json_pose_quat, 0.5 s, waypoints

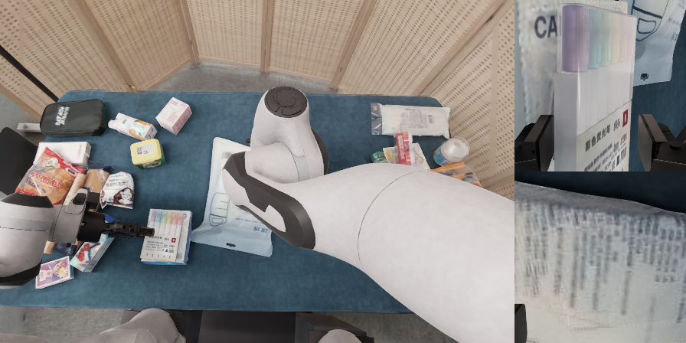R 452 2 147, 3 10 -99, -100 -6 -4, 85. L 259 302 71, 5 -85 -53, 3 -53 85, 45. Camera 172 -7 843, 36 3 -93, 10 -99 1
{"right": {"position": [0.452, 0.002, 0.147], "rotation": [0.047, -0.729, 0.682, 0.021], "gripper": 0.085}, "left": {"position": [0.259, 0.302, 0.071], "rotation": [0.487, 0.873, 0.025, 0.015], "gripper": 0.045}}

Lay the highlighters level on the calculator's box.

{"right": {"rotation": [0.047, -0.730, 0.682, 0.021]}, "left": {"position": [0.255, 0.343, 0.110], "rotation": [0.459, 0.887, 0.045, 0.011], "gripper": 0.079}}
